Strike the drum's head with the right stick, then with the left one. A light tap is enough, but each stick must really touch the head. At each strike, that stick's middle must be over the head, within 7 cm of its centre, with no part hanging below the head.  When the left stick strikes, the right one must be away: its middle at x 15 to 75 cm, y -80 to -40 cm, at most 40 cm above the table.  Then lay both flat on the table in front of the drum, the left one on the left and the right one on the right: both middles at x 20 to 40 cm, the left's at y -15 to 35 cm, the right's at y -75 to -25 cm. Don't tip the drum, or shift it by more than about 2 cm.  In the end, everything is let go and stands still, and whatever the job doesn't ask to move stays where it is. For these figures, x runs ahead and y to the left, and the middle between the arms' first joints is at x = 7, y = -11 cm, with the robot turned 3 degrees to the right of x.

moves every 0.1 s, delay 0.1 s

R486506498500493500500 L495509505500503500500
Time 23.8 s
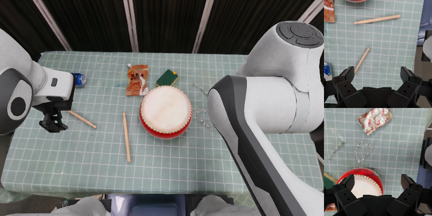C568 R552639302500600499501499400085e553555183 L427640300500600498501498400085e428555183

R472512496500485500500 L491518509500506500500
R448523493499473501500 L484530516500511500500
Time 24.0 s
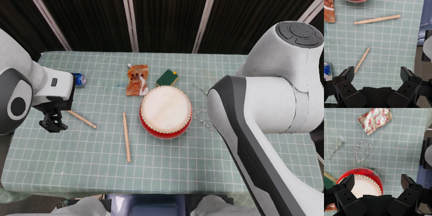C568 R551639302500600499505499400085e554555183 L426640301500600499500499400085e428555184

R428533489499464502500 L478540519499513500500
R416540486498458502500 L474550524499516501500
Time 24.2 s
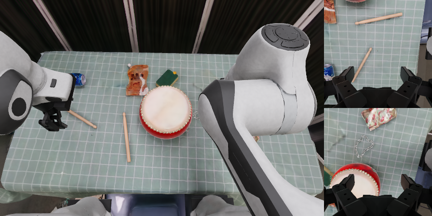C568 R545641301500600500516500401085e555555184 L425643303501600500496500400085e427554185

R413544485498456502500 L472556527498518501500
R414546486497455501500 L471559528498519501500
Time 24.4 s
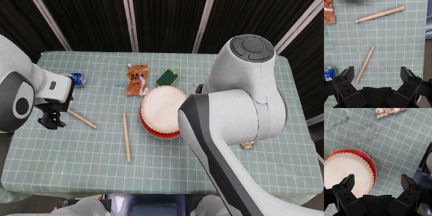C568 R529646299500600500542500409085e558555186 L420650307501600501486501401085e426551192

R415546487496455501500 L471561528498519501500
R415546488496455501500 L472560528498519501500
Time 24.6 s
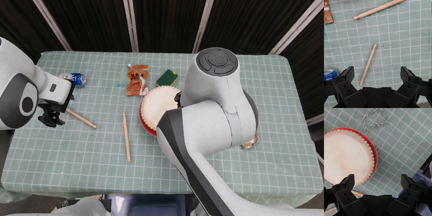C568 R520650297500600501557501418085e560553189 L417656310501600501480501402085e425550198

R414546488495455501500 L473560527498518501500
R414545489495455501500 L475558526498518502500
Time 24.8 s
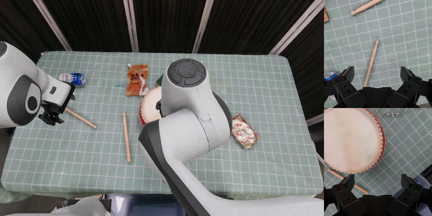C568 R508656295500600500574500433085e560551195 L413664313501600501471502404085e425548207

R412544490495455501500 L476556527498517502500
R411545491495456501500 L480552525498515502500
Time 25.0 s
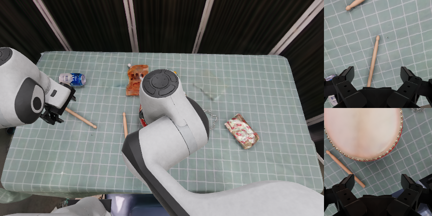C568 R496662293500600500588500452085e557549203 L409672316501600501464502407085e424547216

R411547491495456500500 L483549523498513501500
R419552493495460500500 L487548519498510500500
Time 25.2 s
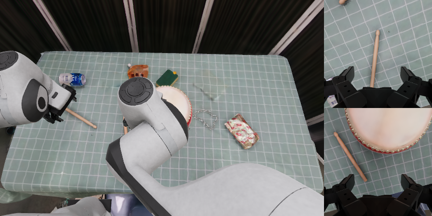C568 R484667291500600500596500472085e552547212 L406679319500600501457501410085e423547224

R427555496495464500500 L491548517499508500500
R446561501496471499500 L493549513499506500500
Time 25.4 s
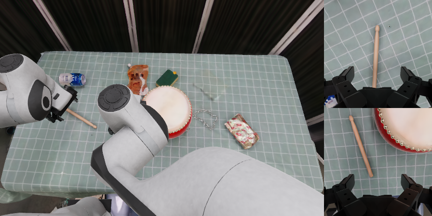C568 R472673289499600498600501492085e546547221 L404685321500600501453500412085e423548232

R460565504497477499500 L496550510499504500500
R478568507498485498500 L498548508499503500500
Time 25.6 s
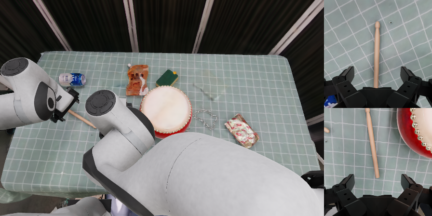C568 R464680288499600497600501506085e539549230 L403691322500600501450501413085e423549239

R490570508498491498500 L499546506
R497566508499495499500 L500542506
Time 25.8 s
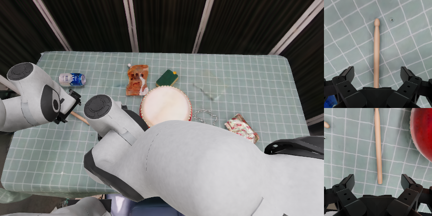C568 R462689289500600496599501513085e533551238 L402697323500600501449500414085e424551245

R501561509 L501539506
R502552509 L502536505
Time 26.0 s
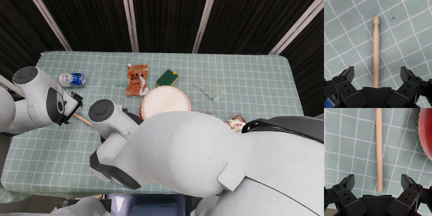C568 R462698290500600495599501515085e529554244 L402702323500600500449500414085e424553251

R501545507 L501533505
R498531505 L500525504
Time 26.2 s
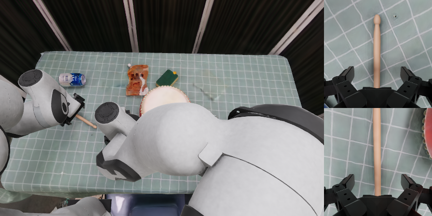C568 R463707291500600495599501516085e525558250 L403707323499600500449500414085e424555256

R497520503 L498517504
R496511502 L498511504
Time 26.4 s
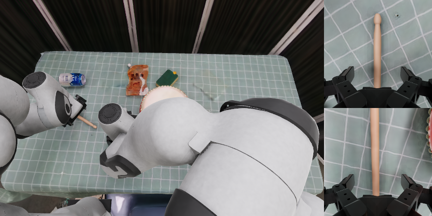C568 R463709292500600495599501517085e524559252 L403710323499600500449499414085e424556258

R496506501 L499507504
R496505501 L499506503
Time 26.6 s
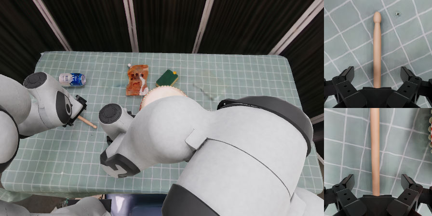C568 R463710292499600495599501517085e523560253 L403710323499600500449499414085e424557259

R497506500 L500506502
R498506500 L500506502
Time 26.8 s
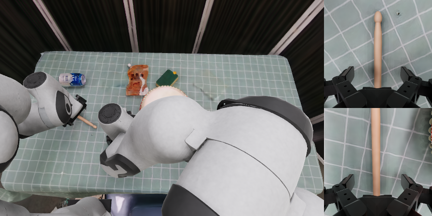C568 R463710292500600495599501517085e523560253 L403710324499600500449500414085e424557259

R498506500 L499506501
R499505500 L500504501
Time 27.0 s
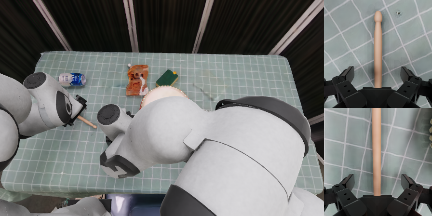C568 R462711292500600495599500517085e523560253 L403711324500600500448500414085e424557260

R499503501 L500502501
hold
